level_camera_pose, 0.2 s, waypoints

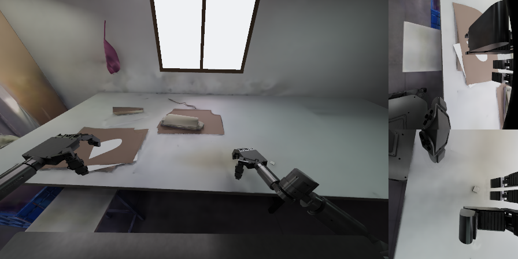R 271 619 437, -18 98 -7, -41 -14 -90, 121, tips -60 -29 152, -101 -167 146, -76 -186 143, -6 -90 64. L -473 446 354, 17 99 2, -40 5 91, 123, tips -61 49 146, -93 189 127, -70 212 122, -11 105 32. Base. Camera 664, 1 61 79, 100 -1 0
R568655359482598493459486410121t500500500i500500500m500500500r500500500 L382612339517599502460505591123t500500500i500500500m500500500r500500500 B500500500

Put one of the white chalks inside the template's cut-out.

R565657361482598495453487413124 L382612339517599502460505591124t500501500r500500501
